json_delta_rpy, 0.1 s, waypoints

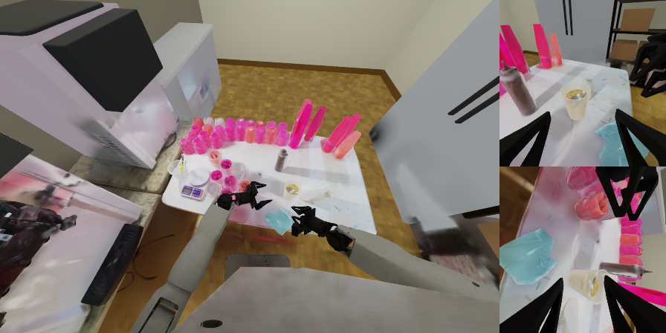R 343 -145 208, 57 53 -63, 70 8 71, 51. L 433 -20 226, 28 -94 -17, -96 -29 0, 81. Base. Head 0 58. Camera 158 61 916, 53 1 -85, 1 -100 0

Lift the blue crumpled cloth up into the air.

{"right": {"position": {"x": -49.0, "y": -11.9, "z": -22.2}, "rotation": {"roll": 0.2, "pitch": -16.4, "yaw": 3.6}, "grip": 0.58}, "left": {"position": {"x": 0.0, "y": 0.1, "z": 0.1}, "rotation": {"roll": 0.3, "pitch": 0.5, "yaw": 0.4}}, "head": {"pan": 0.0, "tilt": 0.3}}
